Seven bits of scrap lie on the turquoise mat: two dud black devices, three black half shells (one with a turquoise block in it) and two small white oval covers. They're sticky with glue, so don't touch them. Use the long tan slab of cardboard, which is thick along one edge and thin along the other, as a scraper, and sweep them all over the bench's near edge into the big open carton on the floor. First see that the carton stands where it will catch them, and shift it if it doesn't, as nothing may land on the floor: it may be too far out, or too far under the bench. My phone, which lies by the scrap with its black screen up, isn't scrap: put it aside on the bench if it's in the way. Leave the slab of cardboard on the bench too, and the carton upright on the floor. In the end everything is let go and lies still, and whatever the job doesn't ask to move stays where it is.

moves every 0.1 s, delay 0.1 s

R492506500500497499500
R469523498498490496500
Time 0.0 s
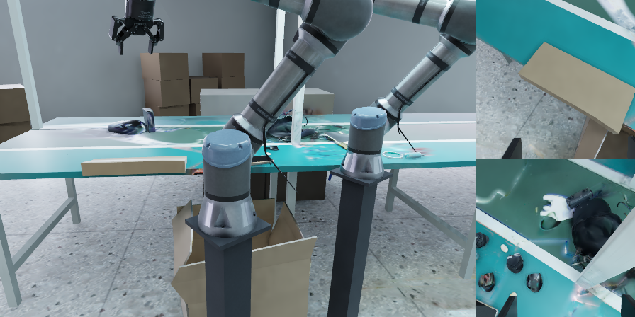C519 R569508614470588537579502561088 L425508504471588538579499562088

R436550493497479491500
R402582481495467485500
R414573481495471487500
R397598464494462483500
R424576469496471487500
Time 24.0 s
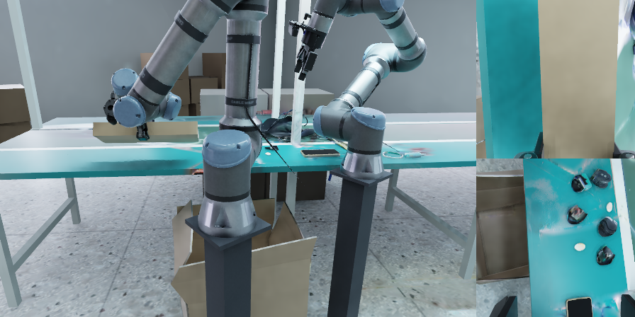C519 R556527556472593522499476597087 L419573541493566575493425565049

L512478503489501499490
L512478504489501499490
L511480503490500499490
L508485502493500500490
L505489501496500500490
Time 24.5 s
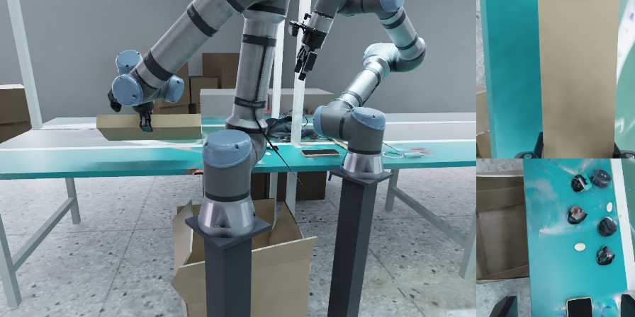C519 R556527556472593522499476597087 L422567542494574568493432573049

L503493501
L501496500
L501498500
hold
hold
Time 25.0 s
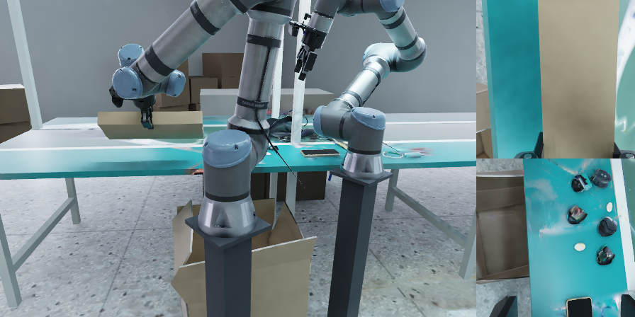C519 R556527556472593522499476597087 L423566543494575566493434574049

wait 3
L500499502499500499490
L500498508498500498490
L500496518496501495490
L501495530493501492490
L504493544490502490490
L509492558487502488490
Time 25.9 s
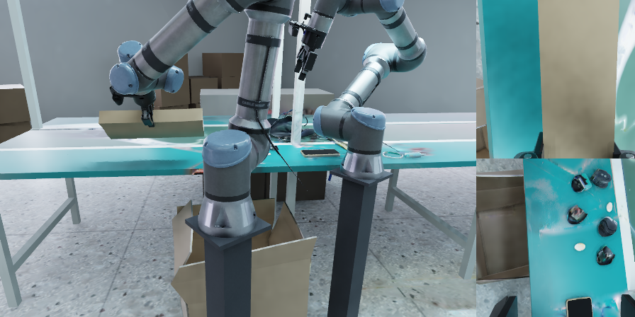C519 R556527556472593522499476597087 L423564547498577563491437577048

L516491571483503486490
L526491584480503486490
L537492594477503487490
L551493602475503489490
L566495606473503491490
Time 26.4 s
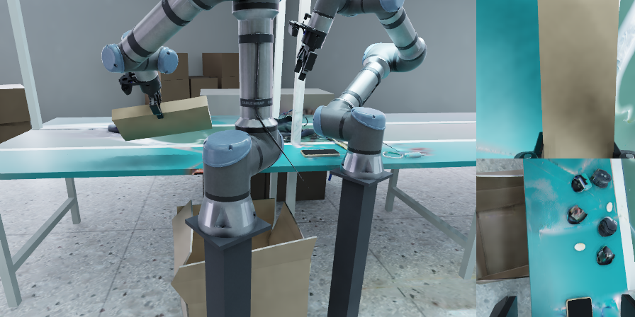C519 R556527556472593522499476597087 L429561571512587547485454588048

L556497582479502494490
L568498582478502497490
L580500581478502499490
L597501584477502502490
L581502565482502502490
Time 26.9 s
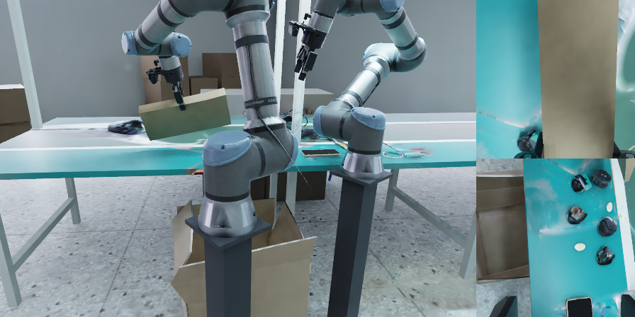C519 R556527556472593522499476597087 L449560598517595525486478596048

L591503562482502504490
L598505556482502506490
L608506553482503508490
L614506548483503510490
L611507540485503511490
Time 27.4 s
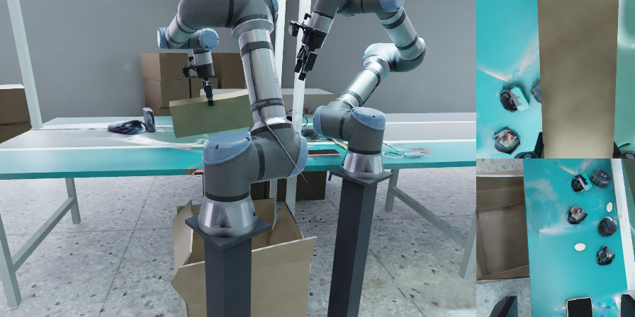C519 R556527556472593522499476597087 L478561617513599505489496599048

L601507530487503511490
L584506521490502509490
L562505513493501507490
L540504508496501504490
L523504504498500503490
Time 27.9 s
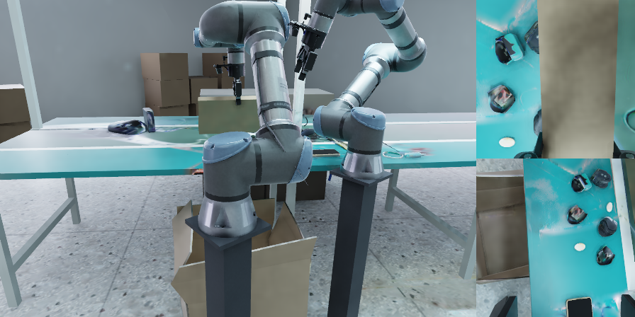C519 R556527556472593522499476597087 L504562625503600494491506599048

L512503502
L505503501
L502503501
L501503501
L500502501
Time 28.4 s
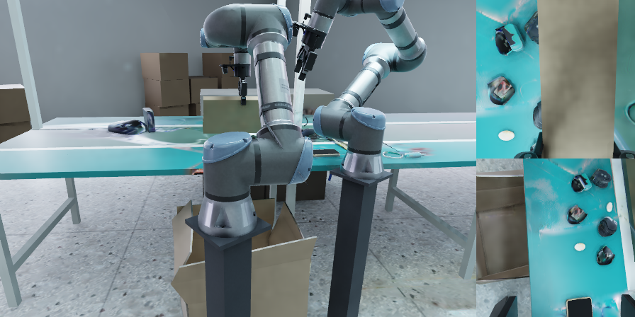C519 R556527556472593522499476597087 L507562625502600493491507599048

hold
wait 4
L500506500
L500512500500500499490
L500518500
L500522500500500498490
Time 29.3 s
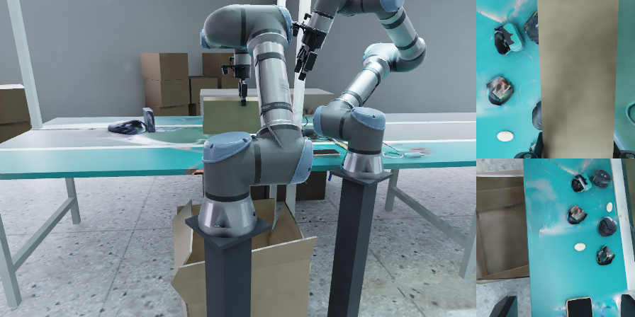C519 R556527556472593522499476597087 L507564625502600493491507599048

L500520500
L500521500
L500522500
L500523500
L500525499
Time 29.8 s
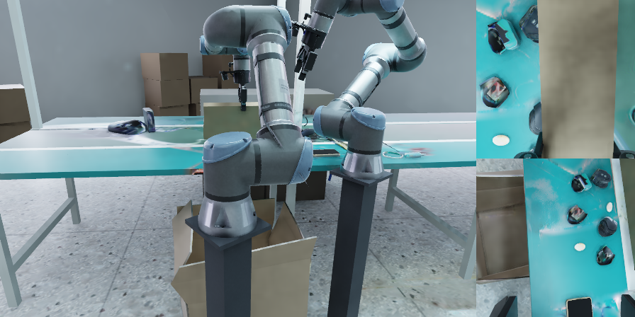C519 R556527556472593522499476597087 L507570626503600493491507599048

L500521499
L500518498
L500515497
L501511492
L501509488
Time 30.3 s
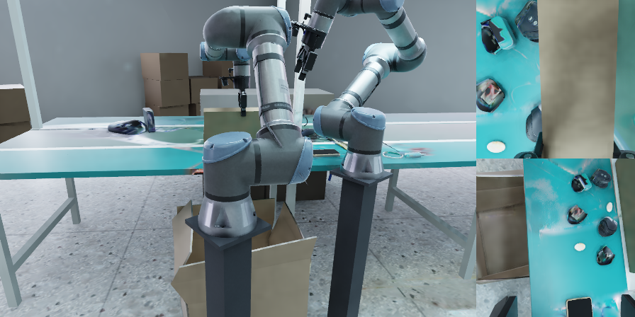C519 R556527556472593522499476597087 L507576625503600493491507599048

L501505483
L501501479
L501501476
L500501474
L500501476
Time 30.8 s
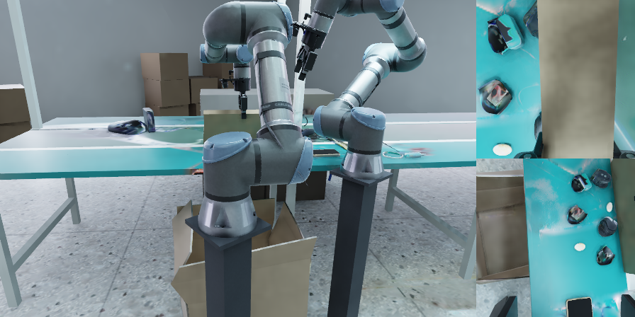C519 R556527556472593522499476597087 L508577620503600494491507599049

L500501475
L500501475
L500500475
L500500474
L500500476
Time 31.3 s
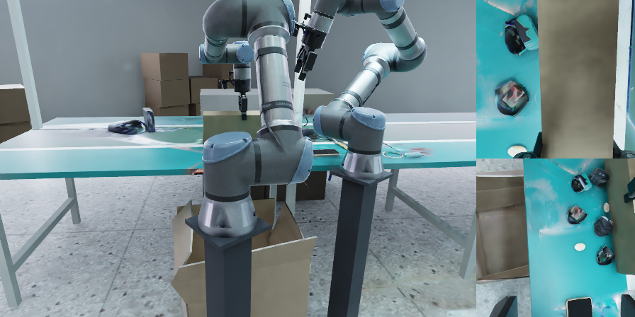C519 R556527556472593522499476597087 L508577613504600493491507599050

L500500476
L500500476
L500500475
L500500474
L500500475
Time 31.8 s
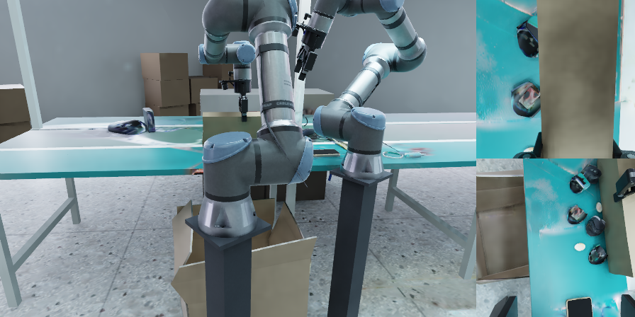C519 R556527556472593522499476597087 L508577606504600493491507599050

L500500475
L500500475
L500500475
L500500475
L500500474
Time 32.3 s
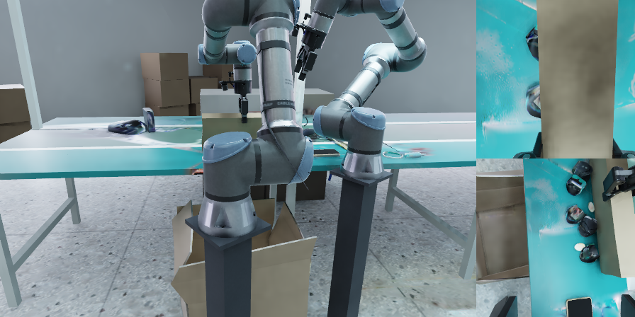C519 R556527556472593522499476597087 L508578599504600493491507599050

L500500478
L500500478
L500499478
L501499476
L501499475
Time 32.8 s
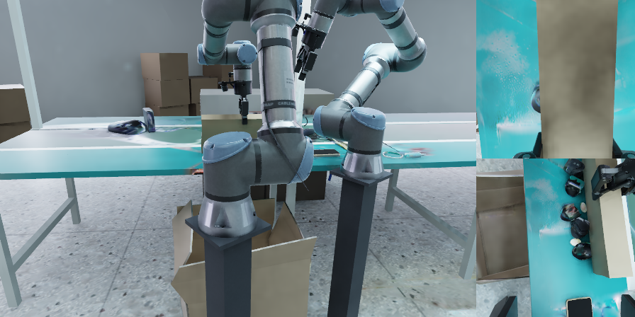C519 R556527556472593522499476597087 L508578592504600493491507599050

L501500475
L500500479
L500500479
L500500478
L500500476
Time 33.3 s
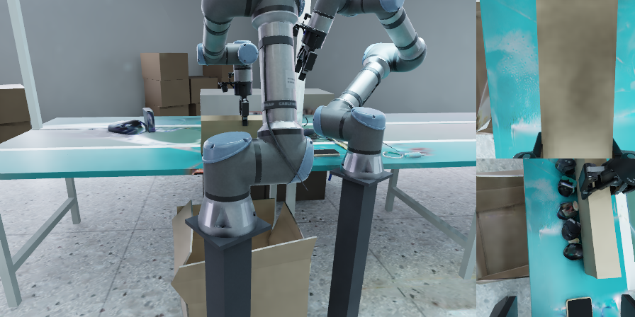C519 R556527556472593522499476597087 L508578585504600493491507599050

L501499475
L501499474
L501499478
L501500479
L500500479
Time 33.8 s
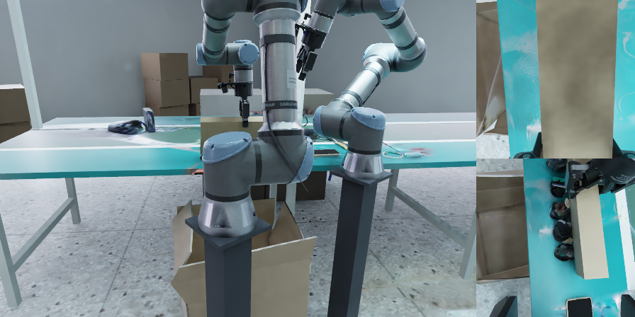C519 R556527556472593522499476597087 L509577578504600493491507599050

L500500477
L500500476
L501500475
L501500478
L501500478
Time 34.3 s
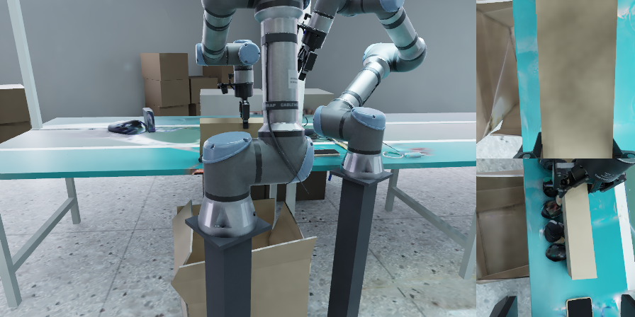C519 R556527556472593522499476597087 L509578572504600493491507599050

L501500478
L500500477
L500500475
L500500475
L501500478
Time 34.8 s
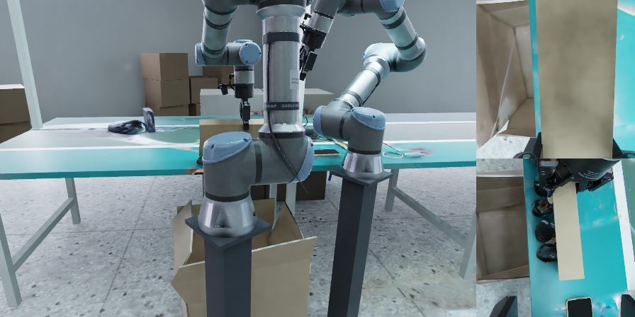C519 R556527556472593522499476597087 L509578565504600493491507599050

L501500478
L501500478
L501500477
L501500475
L500500475
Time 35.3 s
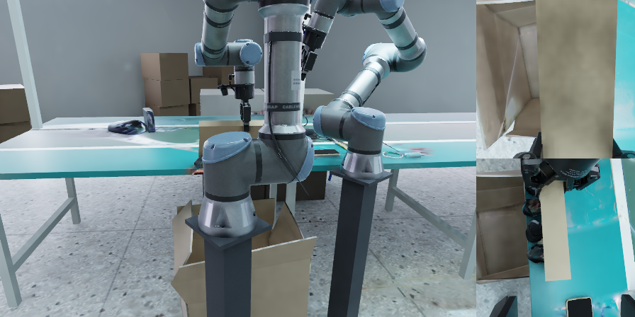C519 R556527556472593522499476597087 L509578559504600493491507599050

L500500478
L500500478
L501500478
L501500477
L501500476
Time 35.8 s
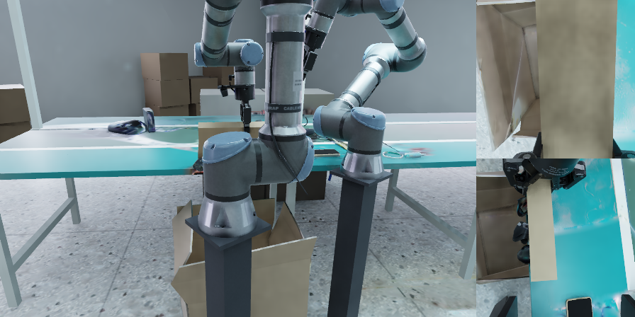C519 R556527556472593522499476597087 L510578552504600493491507599050

L501500475
L500500478
L500500478
L500500478
L500500477
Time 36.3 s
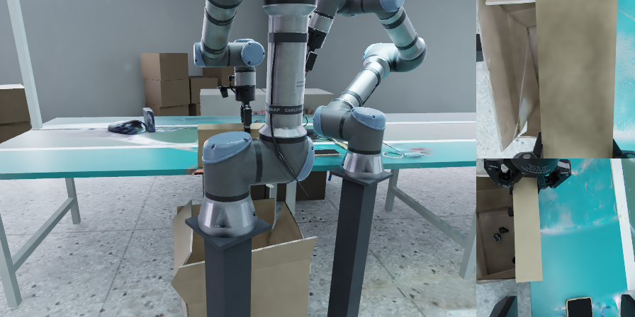C519 R556527556472593522499476597087 L510578545504600493491507599050

L501500476
L501500475
L501500478
L500494483
L500488488
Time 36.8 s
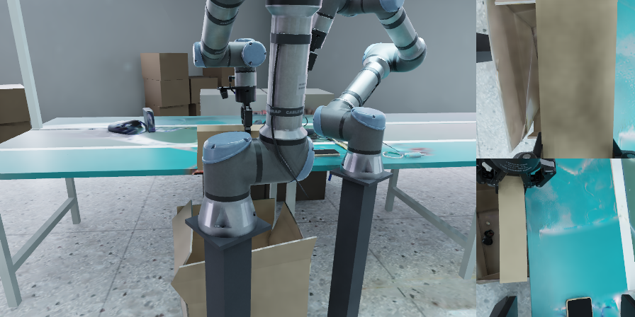C519 R556527556472593522499476597087 L510577539504600493491507599050

L500483491
L500479493
L500476495
L500475496
L500475496
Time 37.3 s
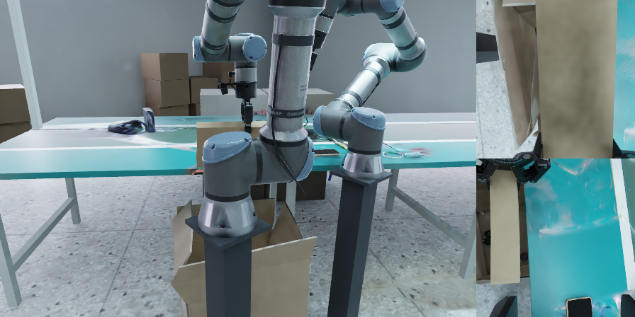C519 R556527556472593522499476597087 L510572536504600493491507599050

L500475496
L500481497
L500487498
L500492499
L500496499
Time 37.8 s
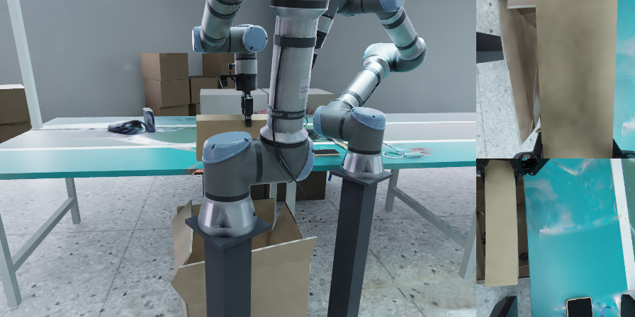C519 R556527556472593522499476597087 L510566535504600493491507599050

L500498499
hold
hold
hold
hold
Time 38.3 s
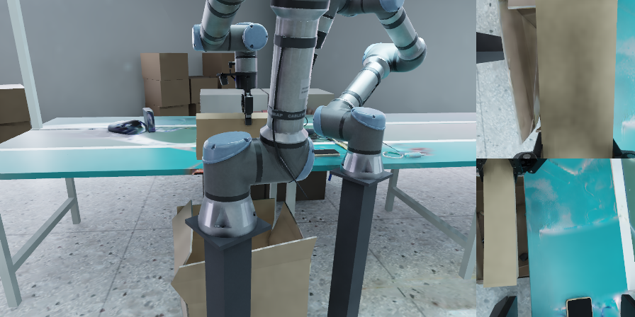C519 R556527556472593522499476597087 L510566535503600494491507599050

hold
L496502503
L485504509502500498490
L467506518504500496490
L445509527508499495490
L421512534511499494490
L397514536515499494490
L375515533518499495490
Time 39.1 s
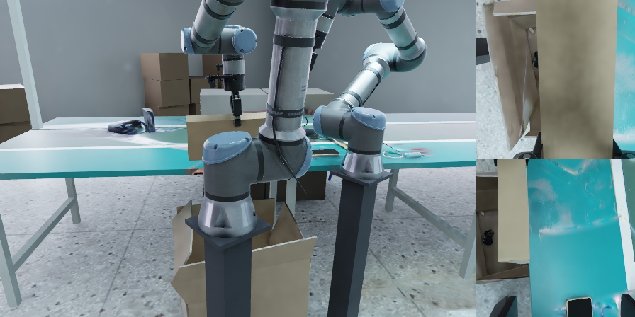C519 R556527556472593522499476597087 L495568542508600501491500600050

L398512524514499497490
L386511516516499499490
L376510506517499502490
L400508502514499502490
L388508493515499505490
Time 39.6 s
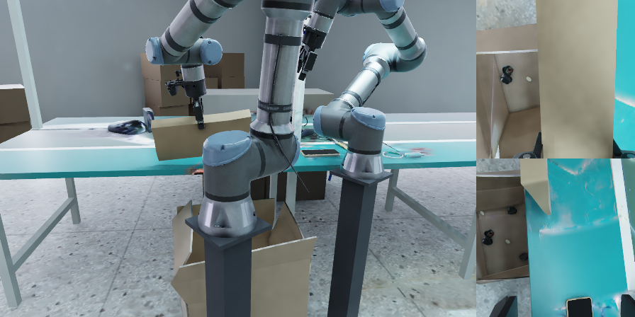C519 R556527556472593522499476597087 L460572548510598518490483598050

L383507483515499507490
L377507474515499509490
L381506467514499510490
L396505466512499510490
L422503470509499508490
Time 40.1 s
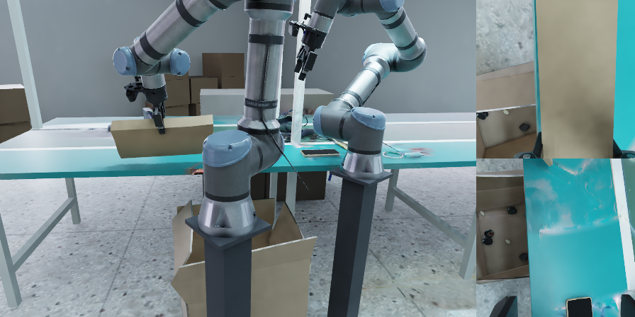C519 R556527556472593522499476597087 L426574542501595533491468594050

L449502479506499505490
L471501487503499503490
L485501493
L493500497
L497500499
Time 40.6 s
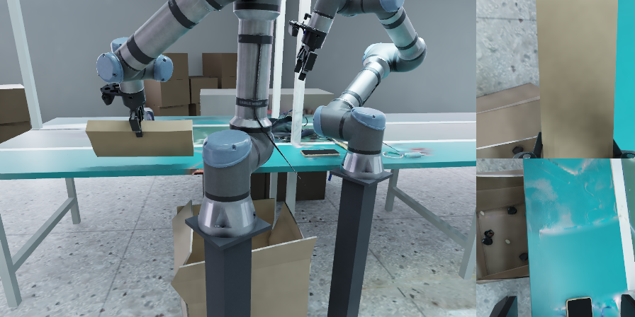C519 R556527556472593522499476597087 L413574537497593537491463592050

hold
hold
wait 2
L498505501506501500490
L497511501511501501490
L496515501514501501490
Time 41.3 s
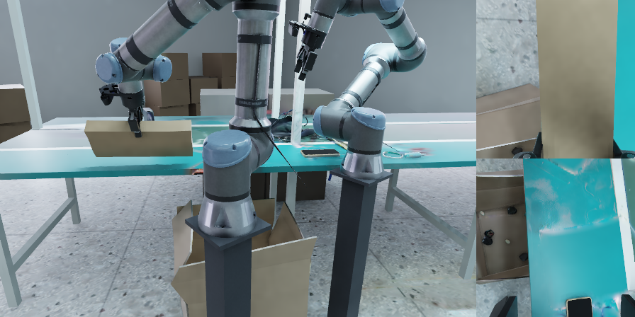C519 R556527556472593522499476597087 L413574537497592539492461592050

L495519501517500501490
L495521501519500501490
L495520500519500501490
L495521500520500502490
L495521500520500502490
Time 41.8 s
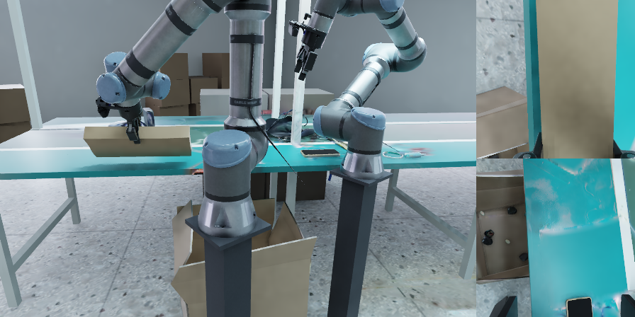C519 R556527556472593522499476597087 L411580537496583556492444583050

L495520500519500502490
L495521500520501501490
L495521500520501501490
L495520500520501501490
L495520500520500501490
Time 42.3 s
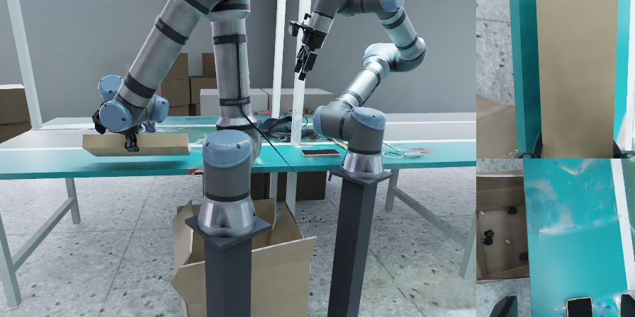C519 R556527556472593522499476597087 L409587537495569572494428569050

L495521500520500502490
L495520500520500501490
L495520500520500502490
L495520500521500501490
L495519500520500501490
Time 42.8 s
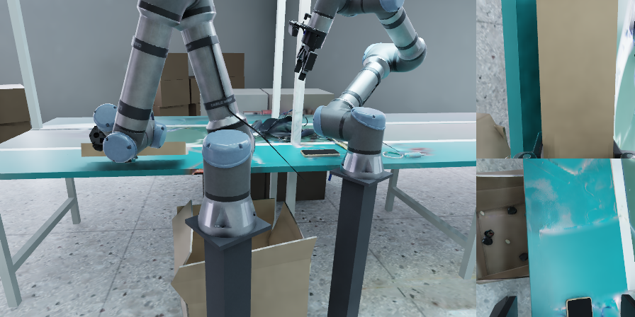C519 R556527556472593522499476597087 L407593537494553585495415553050

L497520500517500501490
L498521500514500501490
L499523500512500501490
L500524500510500501490
L500524500510500501490
